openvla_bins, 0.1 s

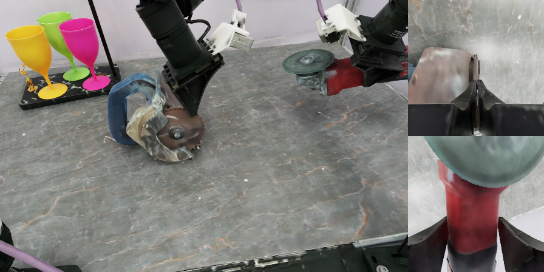R 324 -139 569, -23 44 87, -1 -90 45, 62. L -19 -56 525, 45 66 61, 26 55 -79, 3. Camera 441, -4 -73 -68

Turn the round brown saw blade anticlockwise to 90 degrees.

128 128 128 128 128 128 61 126 128 127 128 129 127 0
